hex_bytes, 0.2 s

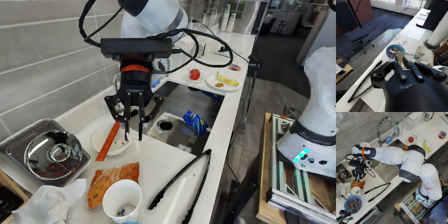R -59 256 251, 6 57 -82, -100 -1 -8, 24. Camera 677, 3 60 80, 100 -6 0

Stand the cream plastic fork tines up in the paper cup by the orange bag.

8A084D8B57E9885835DA4
